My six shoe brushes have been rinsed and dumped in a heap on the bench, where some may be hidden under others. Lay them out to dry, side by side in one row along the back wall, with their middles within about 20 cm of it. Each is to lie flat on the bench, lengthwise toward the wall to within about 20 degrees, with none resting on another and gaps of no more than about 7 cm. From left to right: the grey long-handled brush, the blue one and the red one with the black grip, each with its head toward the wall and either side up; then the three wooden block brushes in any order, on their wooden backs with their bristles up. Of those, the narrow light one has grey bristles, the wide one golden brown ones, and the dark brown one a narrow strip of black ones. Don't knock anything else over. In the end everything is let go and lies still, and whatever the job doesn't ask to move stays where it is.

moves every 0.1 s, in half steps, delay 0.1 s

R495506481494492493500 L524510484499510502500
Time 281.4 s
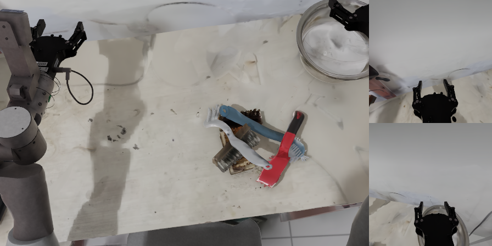C572 R574654370469528591595501532070e575676242 L431657359508529595600501492071e425679226

R487512463488482487500 L546522466499522504500
R489514457489482485500 L553528459498524506500
R489516457489482485500 L549528457498524506500
R486518454487480484500 L556528456497526503500
R487514456487482484500 L550528460496524505500
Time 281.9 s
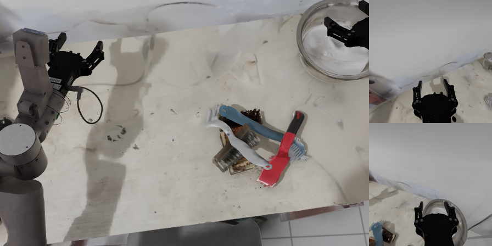C572 R570657360459539583589495546070e584673239 L442662351524531592596504474071e420679218

R487514456487482484500 L553528459498524506500
R486516454487480484500 L554528457498524506500
R489516457487480484500 L551530458498524506500
R489516457486480486500 L553528459499524504500
R488516454487480484500 L554528455496526505500
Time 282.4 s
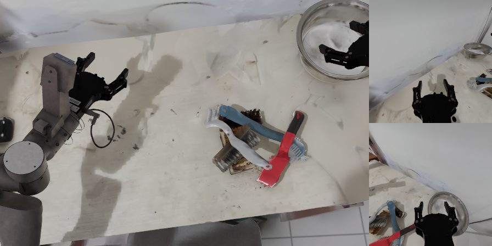C572 R567660349452554569578491561070e597667235 L455668341541533585589507454071e413676211

R487516456489482485500e563452482 L554528457496524505500
R487516456487482484500e566444481 L550526460499524504500
R491522453486480481500 L556528458499526504500
R488518454487480484500 L551530458498524506500
R487518447485478483500e553434491 L527520476499512504500
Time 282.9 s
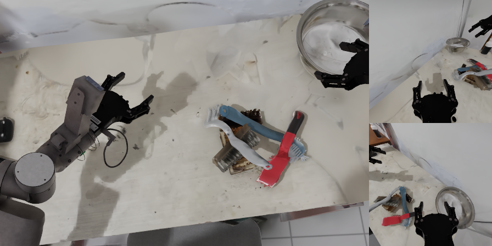C572 R563664338449567554565489575070e610656232 L469674331558536573576509436071e407674207

R484520438482474480500e561416494 L507508492
R486526432480470475500
R482526432480470475500
R491514462491482486500
R493510469492484488500e526438504
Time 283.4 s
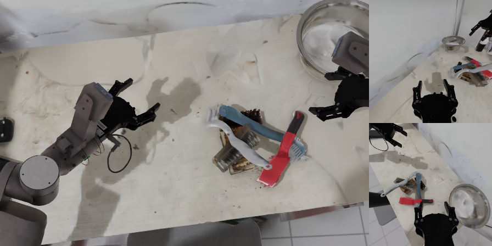C572 R559669323451582531545493589070e621640232 L471676329560537571574509433071e406673206

R490512460488482487500e527426508
R497514460490484483500
R496506477495490491500
R494504483494492493500e508466507
R495506481495490491500e509462510
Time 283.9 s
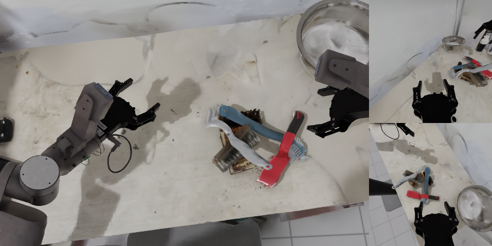C572 R556672315456588519533497594070e625629234 L471676329560537571574509433071e406673206

R498504482495490491500
R497502486496492494500
R496502488498494495500
R494504487497494497500e504480506
R493504484495494496500e504478506
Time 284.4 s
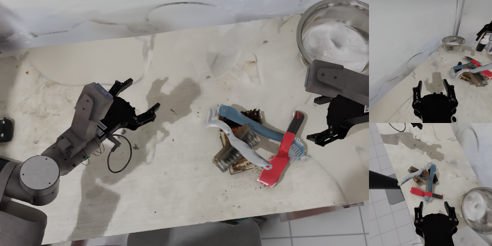C572 R555673311459591512526499597070e626625236 L471676329560537571574509433071e406673206

R500502489498494495500
R498498495
hold
hold
hold
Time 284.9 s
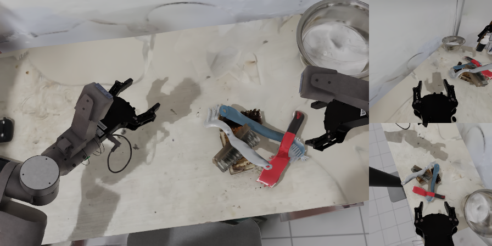C572 R555673309461592509523500597070e626622237 L471676329560537571574509433071e406673206

R480510503505486498469
R458518509510470497469
R439520508513462501480
R439518512513462501500e480520544
R442518511513462499500e480512544
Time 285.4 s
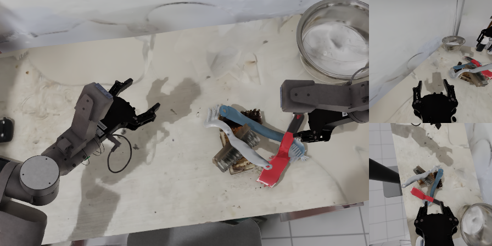C572 R547677310461592508503493600041e623629243 L471676329560537571574509433071e406673206

R447516515514462497500
R443516514513462499500
R441518513513464501500
R444518512513464499500e479500543
R446518511513462499500e479490543
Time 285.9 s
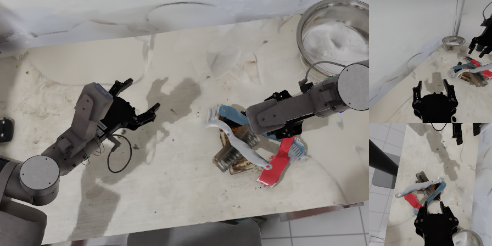C572 R533682314460592506469481593041e617634253 L471676329560537571574509433071e406673206

R459510512516464498500
R463506511520466499500
R471500508522468498500
R479498505524470499500e503476508
R479494505523470501500e509470504
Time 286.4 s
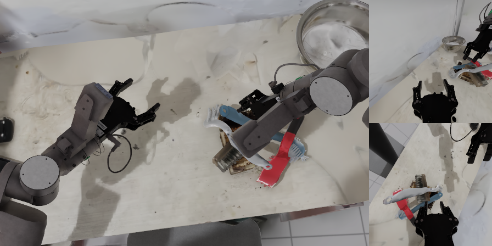C572 R523684316460591509442467575041e613633260 L471676329560537571574509433071e406673206

R487496506524470499500
R484494507526470500500
R483496504524470499500
R481496503524470499500
R481496503524468499500
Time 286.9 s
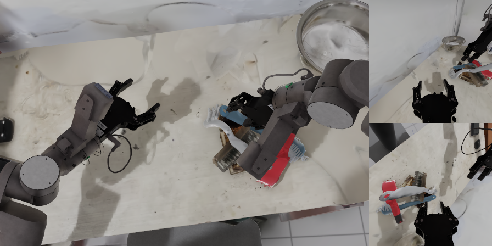C572 R519683318457589517426455550041e615629260 L471676329560537571574509433071e406673206

R482496502524468499500e504486501
R481496503524470499500e504486501
R486496503521470495500
R487496501516470493500
R490494498510470487500
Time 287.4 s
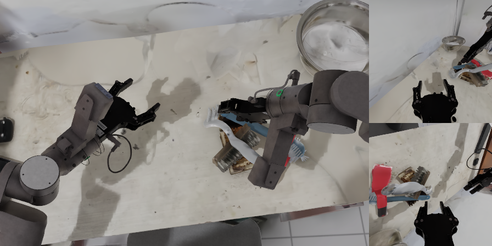C572 R515682318453585523415449513041e614627261 L471676329560537571574509433071e406673206

R495494496506470481500
R495492496503470477500
R496492494499470476500
R495490496499470476500
R495490496499470476500e466456549
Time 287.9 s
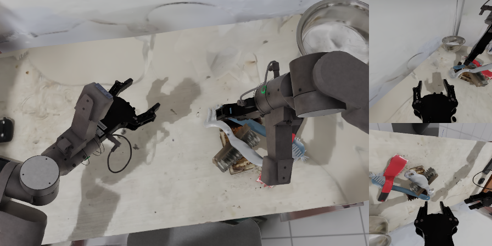C572 R514681316465593513406467488041e608625270 L471676329560537571574509433071e406673206

R495490496499470476500e464444548
R503490499502470473500
R499490497502470473500
R496492494500470474500
R498490495500470474500
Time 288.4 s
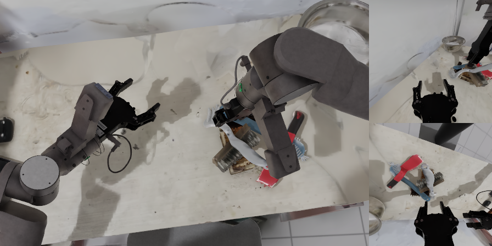C572 R514680313485599505408488462041e599615280 L471676329560537571574509433071e406673206

R503490499502470473500
R501492503502482484500
R500496504502496494500e487474506
hold
hold
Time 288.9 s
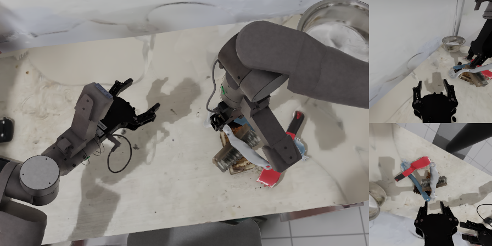C572 R514679313498600504414500449041e591604286 L471676329560537571574509433071e406673206

hold
hold
R496528499
R495548496503502503500
R497554492
R498544493501502503500e500496500
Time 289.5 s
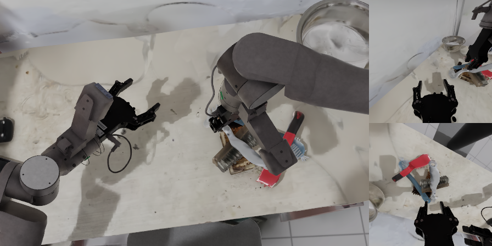C572 R514684313497600506414501449041e591606286 L471676329560537571574509433071e406673206

R497536497e495480502
R504526500
R502520501
R500518500
R500518500502502501500e493480502
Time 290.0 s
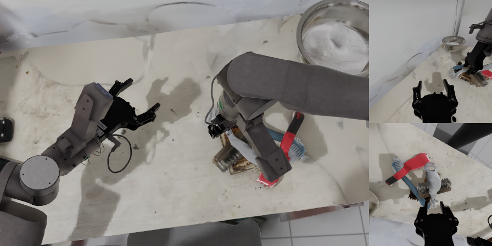C572 R513692313497600507414500450041e590606286 L471676329560537571574509433071e406673206

R500518500e492476503
R506514502
R501510503
R500506500500500500460
R500506500500500500460
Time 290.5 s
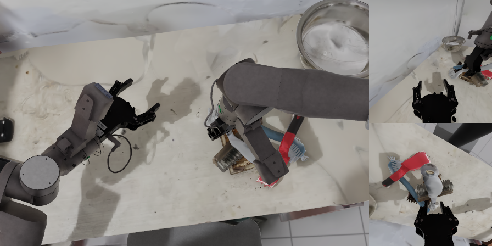C572 R513695313496600507413500450041e589604287 L471676329560537571574509433071e406673206

R500504500500500500473e496488500
R500502500498500499483e496488500
R504502501498500499483
R504502501500500500484
hold
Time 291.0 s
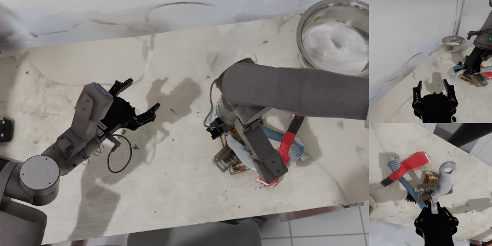C572 R513695313496600507413500450018e588603287 L471676329560537571574509433071e406673206

hold
hold
hold
R488486502 L501498496491498486482
R477472504 L504496495483496472482
R477448508 L503494497481496467488
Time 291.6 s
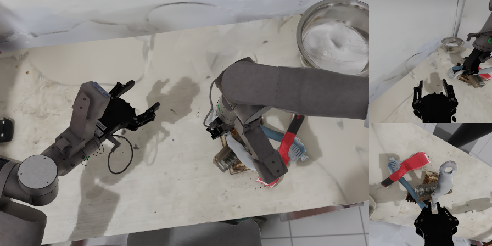C572 R512695312497600506413500450018e588602287 L472675328562536570574502433060e407674206

R483432510503502503490 L503496499482494465500
R482434519506506513490 L503496499482494465500
R480440524505508521490e527472481 L503496497480494464500
R479460530505514530490e539494477 L503494499481494467500
R477472536508516533490 L503494497482494465500
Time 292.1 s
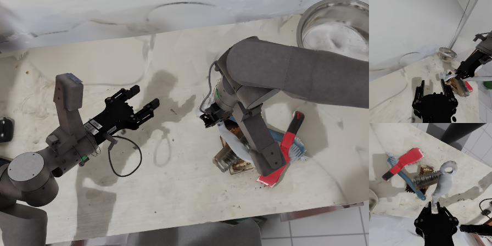C572 R508683315489599507412494453018e589596286 L473674327568529567573471438053e416677204

R477482532505518536490 L503494497482494465500
R475482531504518538490 L503496497480494464500
R476484533505518536490 L503494499480494464500
R477484532505516536490 L503496499481494467500
R475482531505516536490 L503496499481494467500
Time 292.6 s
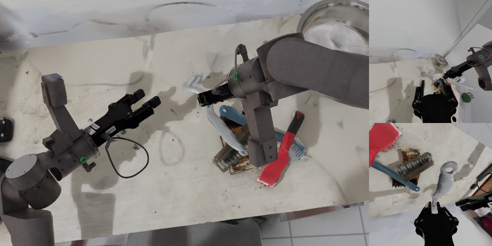C572 R502677325458589518412465467017e601603279 L475672325573517566560438450053e429680203

R477484532505518536490 L503494499480494464500e525502491
R477484532505518536490e526544478 L501494498480492464500e520500488
R477484532505518536490e521544478 L501502496480494468500
R475484531504518538490 L503498497482494465500
R477484530505516536490 L503496499482494465500
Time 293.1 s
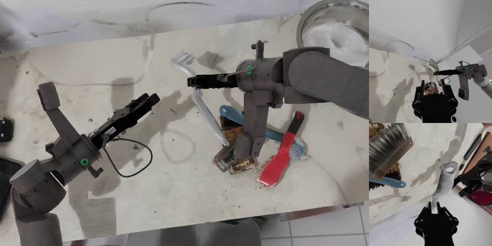C572 R495673333436570530424439478017e607612274 L476670324574506567539415465053e438681201

R479484532505516536490 L503496497480494464500e530498488
R478484534505518536490 L503494499480494464500e522496487
R480486535505518536490 L504502495480494468500
R479486532506518535490 L503498497481494467500
R478488534506518535490 L501498498489496478500e509496488
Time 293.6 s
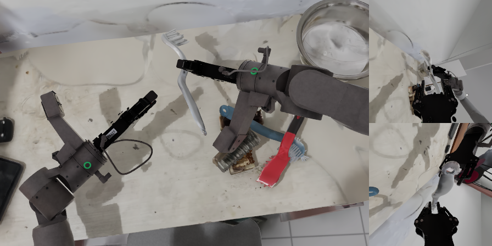C572 R490669342422545544444418485017e608620272 L477669324571496571512402482053e447680199

R475486531505516536490 L497500501497498492500e467500487
R486492518503510520490 L501508498
R487492516502508518490 L503504499
R485482522504510523490 Le461500491
R483488521504510523490e483538500 Le447500487
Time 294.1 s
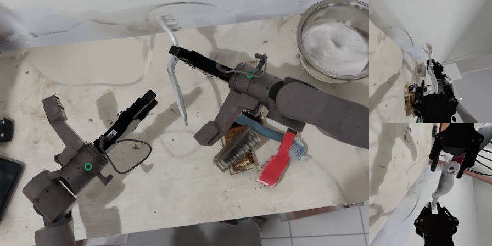C572 R486667348420524555463408487017e605627272 L477668324569493572506401485053e446680197

R489494511501506513490e490528498 L503508497
R492494510502506512490
R492488514503506514490 Le449496493
R490488515503506514490 Le433494490
R491488516503506514490 L501506496
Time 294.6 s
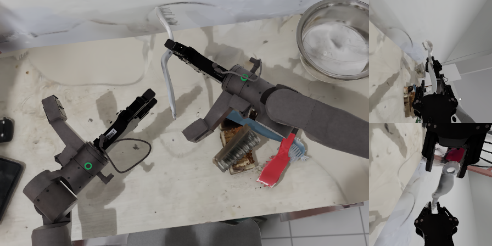C572 R484666351421513560475404487017e602634272 L477668324569493572506401485053e438680196

R492488514503506514490
R493490512502506512490 Le460494497
R495492507500502506490 Le460494497
R499492504
R500492504
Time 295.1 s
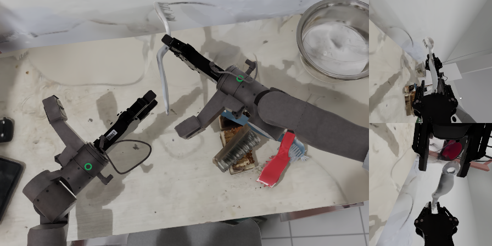C572 R482665353422507562482402488017e600637273 L477669323570494571507401485053e431679195

R500490504
R500490504
R500490504
R501492503
R499496502
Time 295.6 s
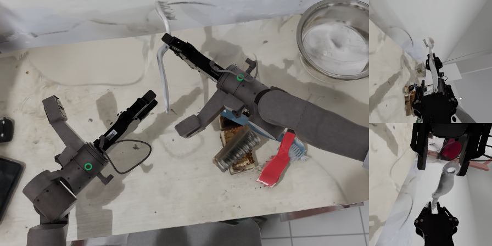C572 R482665353422506563482402488017e600637273 L477669323569494572506401485053e430679196

hold
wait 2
L507488520491506496500
L512478539479510494500
L521472549487508495500
L528478548496504499500e489506560
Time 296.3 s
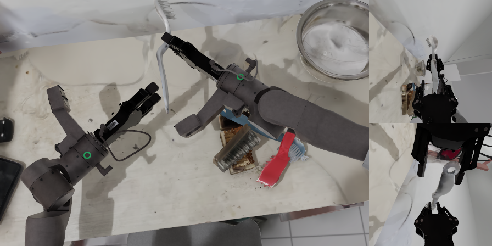C572 R482664354422506563483402487017e600637273 L479668327572498569503400494053e430680201

L533490537e486502542
L528496526
L516500513500500500460
L507498505500500500460
L502498501500500500460
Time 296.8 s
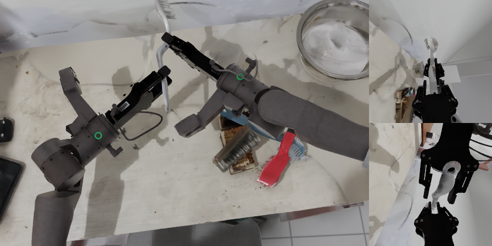C572 R482664354422506563483402487017e600637273 L485665334573499568502400496033e430681211

L502498501500500500477
L502498501500500500477
L502498501500500500477
R501500498500500500521
R501500498500500500521
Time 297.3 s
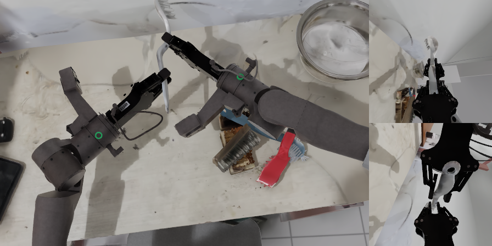C572 R482664354422506563483402487018e600637273 L485665335573499568502400496023e430681211

R501500498500500500518
hold
hold
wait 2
R523498481
R547498463
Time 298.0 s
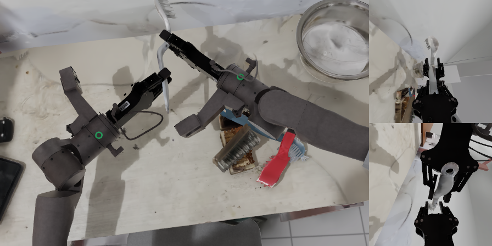C572 R483664353422506563483402487037e601636272 L485665335573499568502400496023e429681210

R556500458
R551512469490500492511 L473516492502496512490e472494483
R547520478482496486511 L448530484502490522490e460490465
R547516484482496486508 L437540479500488526490
R550514488482496486500 L440538478501490524490
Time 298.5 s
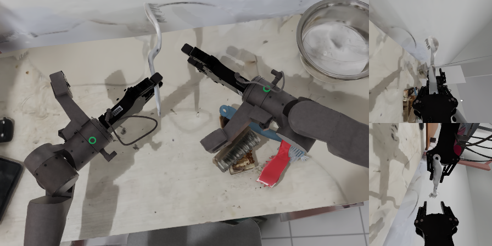C572 R495666345422515560477403495047e611631264 L479669333570505571512401495023e425680207

R549516485481496484500 L436540477502488527490
R548514489483498484500 L438538477501488524490
R549514485480496486500 L440536478500490526490
R554516483477496482500 L434538482499488530490
R549510491483498484500 L443530486499490523490
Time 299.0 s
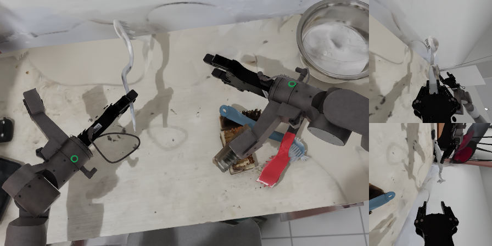C572 R507671341423537552463408512048e618624258 L464678328560519577535406496023e419677197

R549510489482496486500 L444530489498490527490
R561518483475494481500 L436534492495490535490
R547510495484498487500 L455520493497494525490
R546506497485498488500e508498486 L455518495497492525490
R559520482477494482500e507496488 L444526495494490532490e490494494
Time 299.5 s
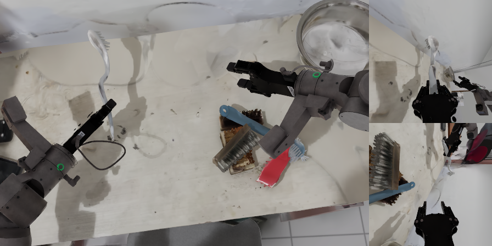C572 R519675337428556541451417526048e621619253 L451685326548534581556417502023e414674193

R546512492484498487500 L458518496496494522490
R543512494484498487500 L458516498496494522490
R556518484477496482500 L441526496494490532490
R545512494485498488500 L457518496497494525490
R544512492484498487500 L460518497497494525490
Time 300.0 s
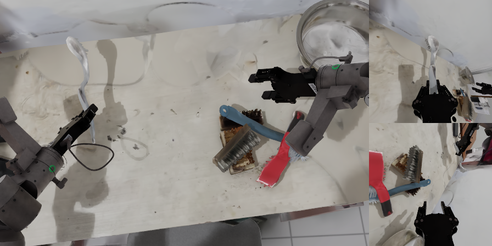C572 R531680333435571526439431538048e622618252 L439690325532547582573433510023e411672192

R558522480475494481500 L445524498494490532490
R542512493484496487500 L462516498496494522490
R542512493484498487500 L466510504496496522490
R555520481475494481500 L451516509492494531490
R540514492484496487500 L465510508493496523490
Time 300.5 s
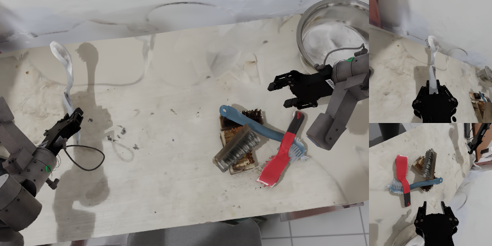C572 R542684329444582512430445546048e621616253 L429695325517556581584449517023e409671193

R539512494484498487500 L466510510493496523490
R553520480476494484500 L456512513490494530490
R542514491483496489500 L468508511493496523490
R535512494485498488500 L474504511494498519490
R537512489484496487500 L468510509493496523490
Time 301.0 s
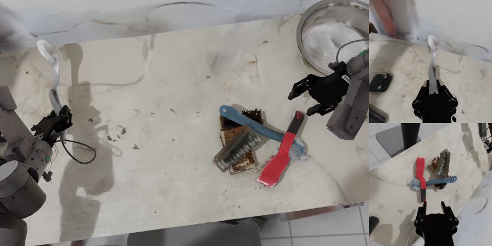C572 R555688325456589493422465551048e619616258 L419698327499564577593473524023e406672200

R536512491485496490500 L468508511494496521490
R529510492488498491500 L477508508494498515490
R514506497495500496500 L476506507496498516490
Re497476507 L478506506496498516490
Re497470507 L481506505495498513490
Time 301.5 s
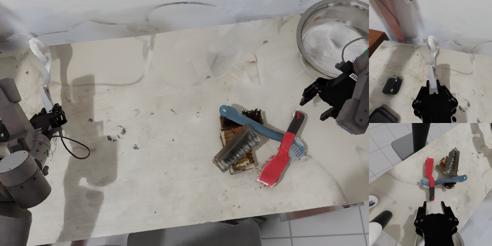C572 R561691323462591484419475553048e617615261 L413699329487566574596489527023e405672205

R504498501 L481504503496498511490
L481504505498496510490
L481506503497496512490
L483506504496498509490
Re495480507 L490504503
